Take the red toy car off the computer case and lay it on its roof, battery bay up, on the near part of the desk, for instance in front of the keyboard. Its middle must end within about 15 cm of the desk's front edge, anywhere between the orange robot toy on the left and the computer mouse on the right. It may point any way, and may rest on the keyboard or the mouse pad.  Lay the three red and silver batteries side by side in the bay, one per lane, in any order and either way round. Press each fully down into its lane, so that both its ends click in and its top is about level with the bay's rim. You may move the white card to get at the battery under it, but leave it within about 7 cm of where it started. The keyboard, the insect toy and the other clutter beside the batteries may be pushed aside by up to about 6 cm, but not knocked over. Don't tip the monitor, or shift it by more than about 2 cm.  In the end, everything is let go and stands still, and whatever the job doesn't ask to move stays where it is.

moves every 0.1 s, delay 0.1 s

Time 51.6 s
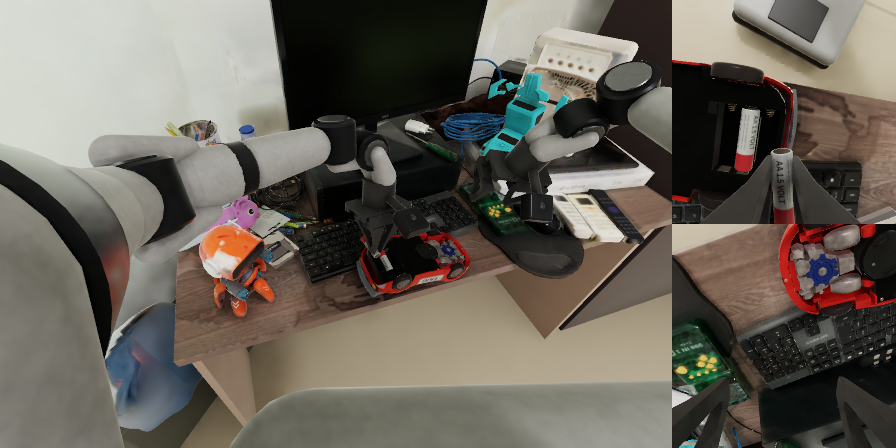C545 R576610373482596520402482497069e610548290 L523622350497595469410484460012e459548307

L509508492500509501490e514491504
L506497500501503499490
L505489506
L504492503
L503493502
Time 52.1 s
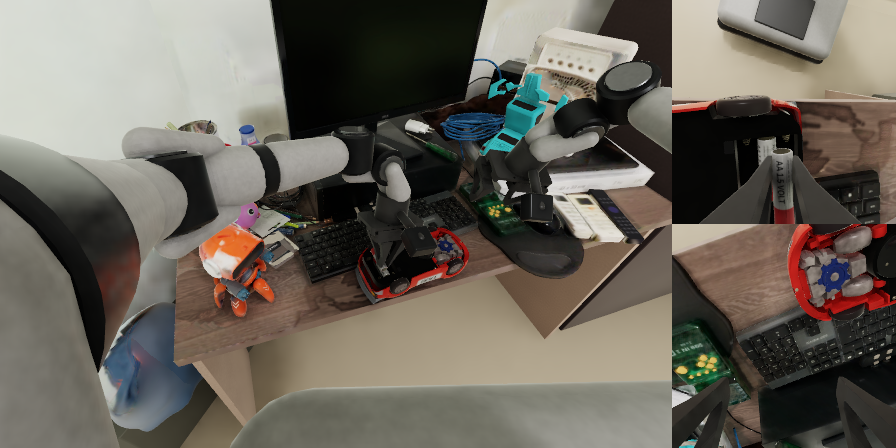C545 R576610373482596520402482497069e610548290 L524626347492594468407481468012e463548308

L504493502
L503495502
L502497501
L501498500
hold
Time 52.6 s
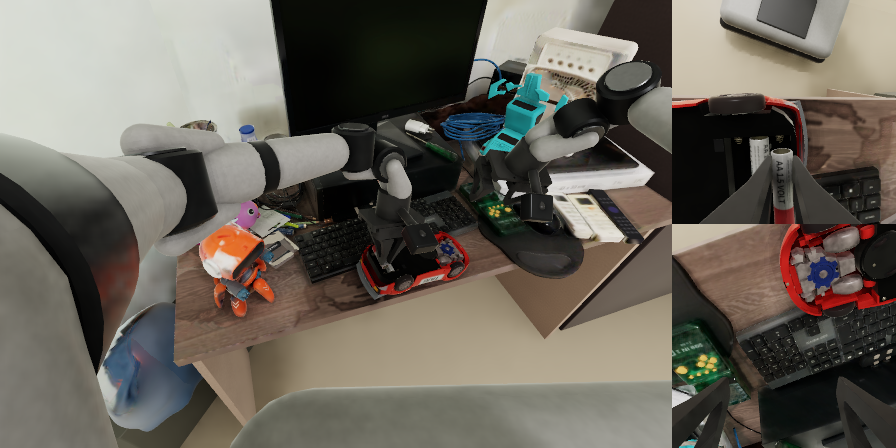C545 R576610373482596520402482497069e610548290 L525625348493595468407482468012e463547308

hold
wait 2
L500504500502500501490
L500509499503500501490
L498510498
L496510498e505490501
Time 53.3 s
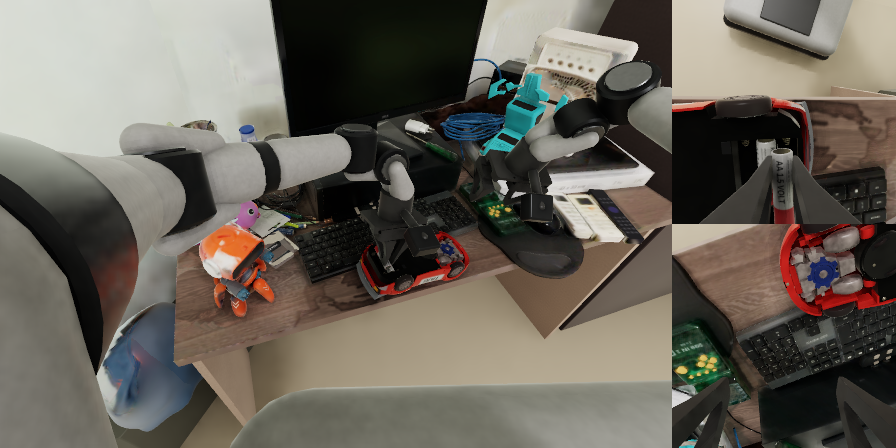C545 R576610373482596520402482497069e610548290 L526626347493595471406484468012e463546308

L497507500501499501514e506489501
L498502502501499501507
L502497502501500500506
hold
hold
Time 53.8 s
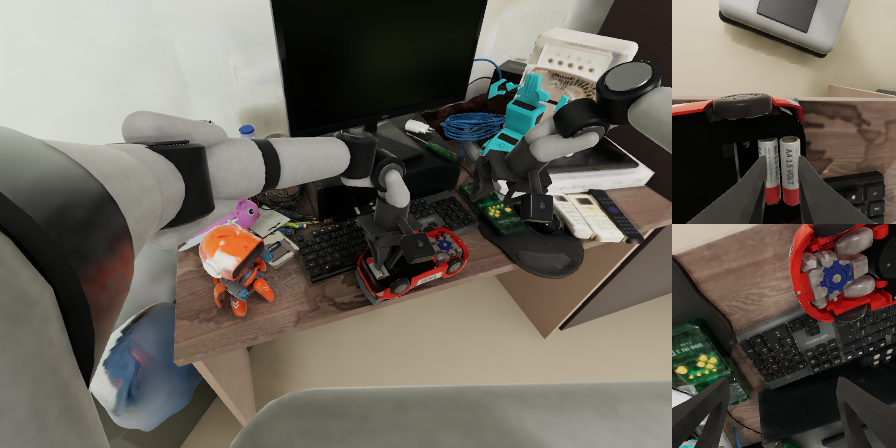C545 R576610373482596520402482497069e610548290 L524628347492596471407483467020e464544308

hold
L503493500
L503487500
L499489507500500501480
L494495513500499501480e510490502
